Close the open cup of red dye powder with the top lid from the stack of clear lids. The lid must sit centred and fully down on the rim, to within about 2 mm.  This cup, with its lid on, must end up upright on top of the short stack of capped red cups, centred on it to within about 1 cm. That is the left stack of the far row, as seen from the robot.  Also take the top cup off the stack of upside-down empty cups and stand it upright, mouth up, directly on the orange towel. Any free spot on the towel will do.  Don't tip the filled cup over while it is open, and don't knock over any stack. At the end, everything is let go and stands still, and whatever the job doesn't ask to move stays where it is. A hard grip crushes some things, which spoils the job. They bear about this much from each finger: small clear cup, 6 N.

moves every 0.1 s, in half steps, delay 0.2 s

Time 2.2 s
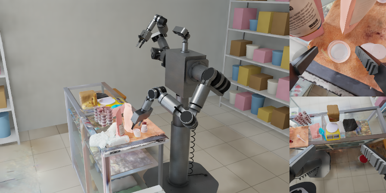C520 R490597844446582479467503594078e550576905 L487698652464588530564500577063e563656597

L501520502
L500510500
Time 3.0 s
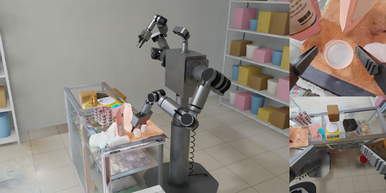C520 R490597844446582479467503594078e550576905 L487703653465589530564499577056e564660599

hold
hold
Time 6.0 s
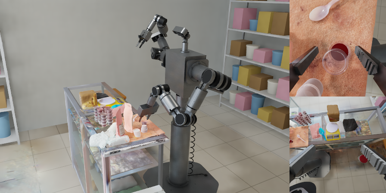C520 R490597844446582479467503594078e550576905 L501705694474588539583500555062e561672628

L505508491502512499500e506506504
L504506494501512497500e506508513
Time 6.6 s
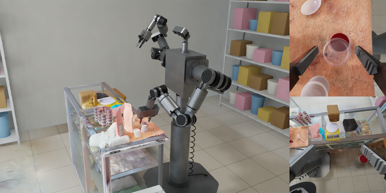C520 R490597844446582479467503594078e550576905 L503707690481589542591500542062e562672626

hold
L501500502500500500481
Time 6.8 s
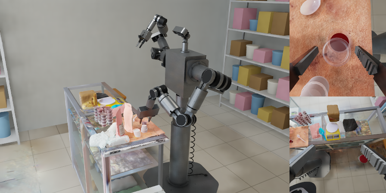C520 R490597844446582479467503594078e550576905 L503707690481589542591500542062e562672626

L500500500500500500481
L500500500500500500495
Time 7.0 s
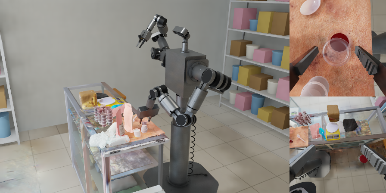C520 R490597844446582479467503594078e550576905 L503707690481589542591500542055e562672626

hold
hold
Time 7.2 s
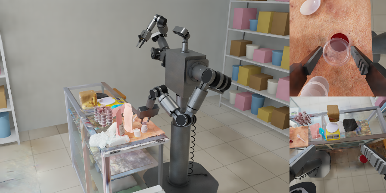C520 R490597844446582479467503594078e550576905 L503707690481589542591500542047e562672626

hold
L499492507500500500506
L497484514
L496490521
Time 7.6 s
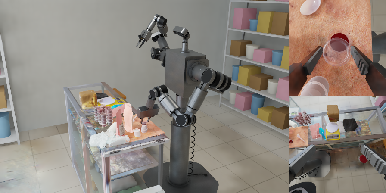C520 R490597844446582479467503594078e550576905 L503706691481589542591500542047e562672626

L495502524
L497502514
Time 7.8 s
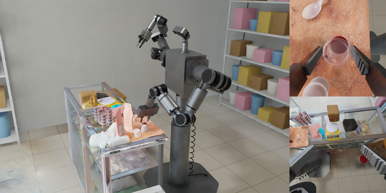C520 R490597844446582479467503594078e550576905 L502705692481589542591499542047e561672628

L500500504
hold
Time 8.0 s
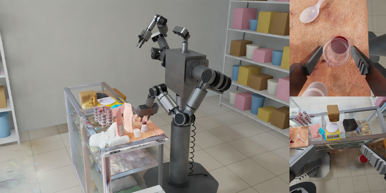C520 R490597844446582479467503594078e550576905 L502705694481589542591499542047e560671629

hold
hold
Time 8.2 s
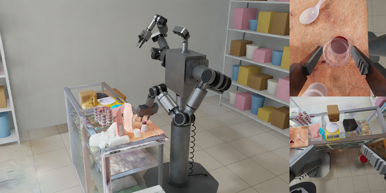C520 R490597844446582479467503594078e550576905 L502705695481589542591499542047e560671630

L500494500495500498500
L500488500489500496500
L499490507487500495500
L499496512484500494500
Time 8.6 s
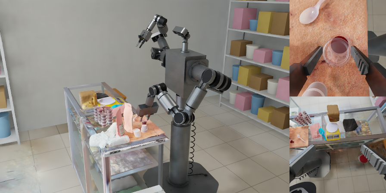C520 R490597844446582479467503594078e550576905 L502705695482590540591499542047e558670631

L499502518489500496500
L498504520495500498500
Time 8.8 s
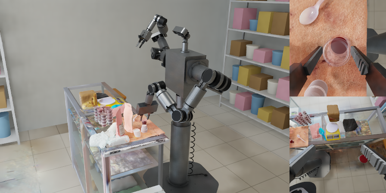C520 R490597844446582479467503594078e550576905 L502704696485592535591499542047e555668633

L499508512
L499508503
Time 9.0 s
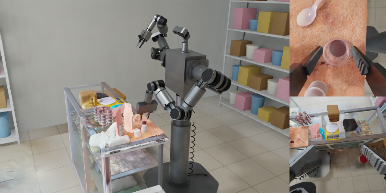C520 R490597844446582479467503594078e550576905 L502704698486594532591499542047e553666636

L500506500
hold
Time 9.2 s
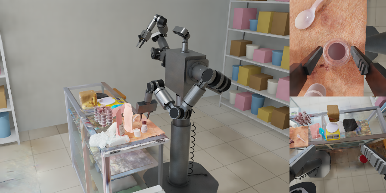C520 R490597844446582479467503594078e550576905 L502705699486594531591500542047e553666637

hold
hold
